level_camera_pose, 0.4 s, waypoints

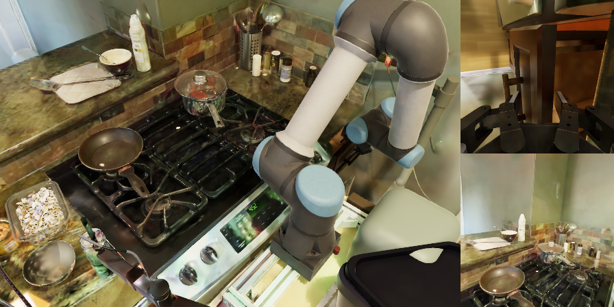R 466 911 988, -18 91 36, -67 -39 64, 45. Camera 1052, 0 69 72, 100 0 0
R617728497482591536433461564045

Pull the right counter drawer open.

R620728493487595530431470566045
